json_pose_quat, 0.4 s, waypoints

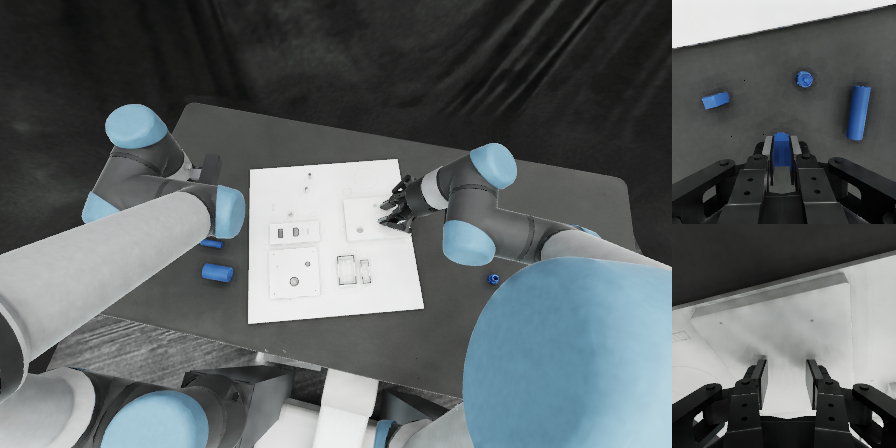R 476 -33 42, 0 50 -87, -100 0 0, 30. L 411 387 52, -1 0 -100, -100 -9 1, 11. Camera 143 26 758, 37 7 -93, 18 -98 0
{"right": {"position": [0.476, -0.033, 0.042], "rotation": [0.183, -0.684, 0.683, 0.182], "gripper": 0.030}, "left": {"position": [0.411, 0.387, 0.052], "rotation": [0.003, 0.737, -0.676, -0.003], "gripper": 0.011}}

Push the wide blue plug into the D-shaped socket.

{"right": {"position": [0.475, -0.033, 0.042], "rotation": [0.182, -0.685, 0.681, 0.182]}, "left": {"position": [0.412, 0.367, 0.089], "rotation": [0.001, 0.847, -0.532, 0.001], "gripper": 0.000}}
